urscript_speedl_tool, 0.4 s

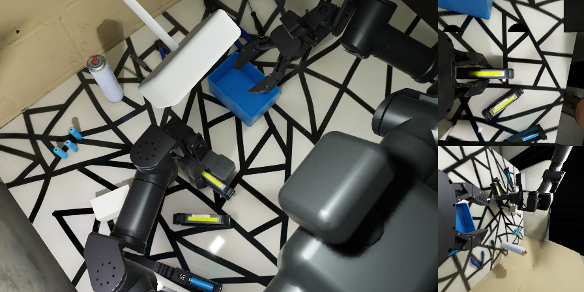R 66 972 472, -72 57 -40, -49 -1 87, 70. L -33 1142 252, 18 98 -10, -60 3 -80, 35. Camera 1201, 0 96 29, 100 0 0

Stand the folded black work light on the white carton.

speedl(in_tool([0.000, 0.000, 0.000, 0.00, 0.00, 0.00]), a=5) # right
rq_move(89) # right
speedl(in_tool([-0.035, 0.051, -0.084, 0.25, -0.65, 0.41]), a=5) # left
rq_move(255) # left
